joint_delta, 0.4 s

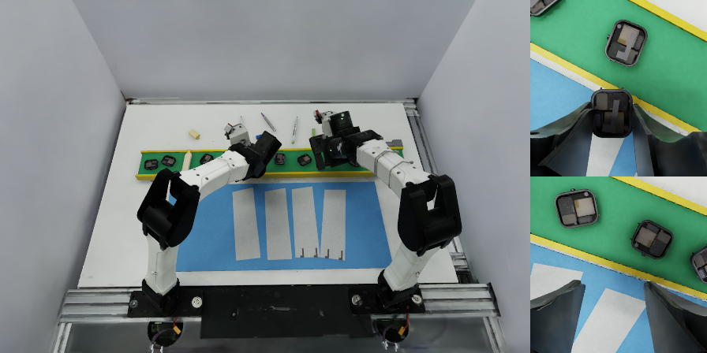R joints 18 101 76 -32 0 0, 404 -171 110, 53 17 -83, 31 -95 1, 54. L joints -39 114 85 -40 -40 -58, 392 102 87, 62 33 -71, 46 -89 -2, 36. Camera -162 26 962, 52 0 -86, -1 -100 -1

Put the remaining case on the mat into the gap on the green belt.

R500500500500500500501 L504609692451522551493
